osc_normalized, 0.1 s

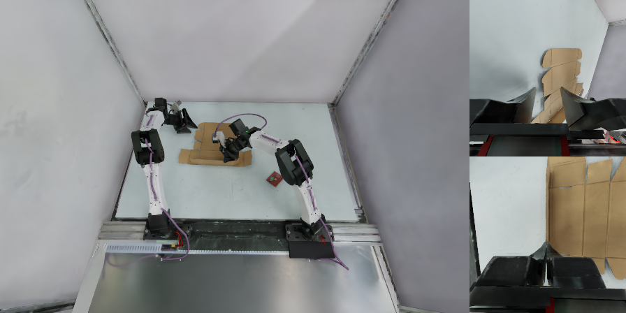R 339 68 55, -10 72 -69, 98 -4 -19, 2. L 541 257 46, 37 -66 -65, -1 -70 71, 56. Camera -179 2 985, 50 2 -87, 1 -100 -1

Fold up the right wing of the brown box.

[0.002, 0.001, 0.000, 0.000, 0.000, 0.000, 1.00, -0.003, 0.001, -0.002, 0.000, 0.000, 0.000, -0.25]
